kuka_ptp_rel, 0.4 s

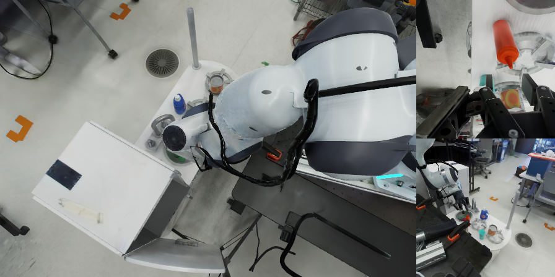R joints 35 67 -15 -98 -26 150 135, 540 130 153, 5 -47 -88, 99 14 -2, 40. Camera 355 393 1060, 15 -24 -96, -84 -53 0

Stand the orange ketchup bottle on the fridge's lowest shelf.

PTP_REL {A1 -0.69, A2 3.11, A3 0.07, A4 2.82, A5 0.09, A6 0.42, A7 0.07}
GRIP(39.9)
